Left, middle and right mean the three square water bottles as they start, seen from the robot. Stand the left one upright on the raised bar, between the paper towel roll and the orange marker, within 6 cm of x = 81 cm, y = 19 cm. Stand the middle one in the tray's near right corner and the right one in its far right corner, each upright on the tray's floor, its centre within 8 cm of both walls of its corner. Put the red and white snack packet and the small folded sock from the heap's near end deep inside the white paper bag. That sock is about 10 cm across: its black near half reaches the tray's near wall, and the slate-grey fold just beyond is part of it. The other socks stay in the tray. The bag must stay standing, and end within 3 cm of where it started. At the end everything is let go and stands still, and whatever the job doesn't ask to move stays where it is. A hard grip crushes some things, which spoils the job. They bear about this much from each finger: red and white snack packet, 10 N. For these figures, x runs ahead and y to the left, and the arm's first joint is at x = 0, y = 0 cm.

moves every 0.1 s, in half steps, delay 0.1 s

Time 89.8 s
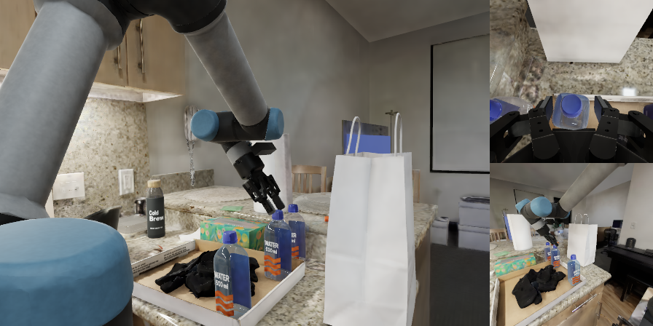C504 R521544448549582469448499415052

R489466507502500501506
R494482505
R497494501
R497494501
R499494502
R499496502
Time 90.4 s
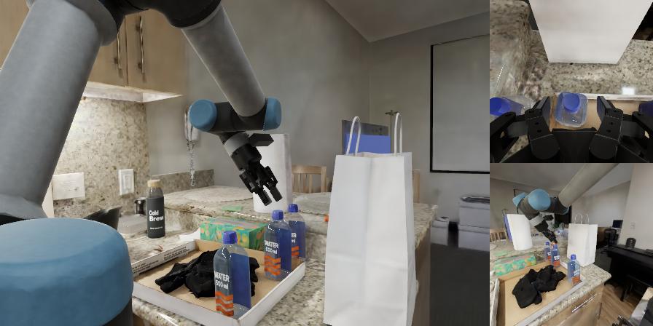C504 R519540449549582470448499415058

hold
hold
R504500508501498503500
R513502525501490511500
R529506549504480522500
R542508572507472532500
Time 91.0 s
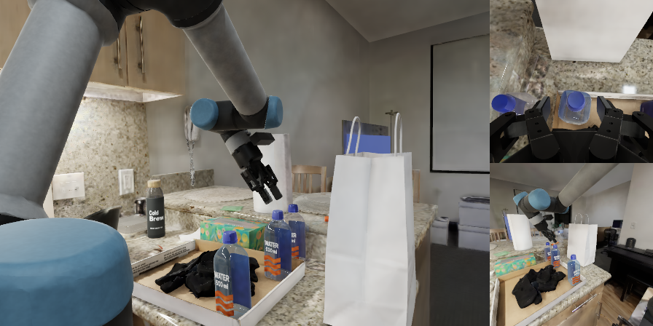C504 R520539452546584472451498413058

R555508585509466537500
R560504590513462533500
R560502582514460528500
R552500569512466521500
R537500543508478513500
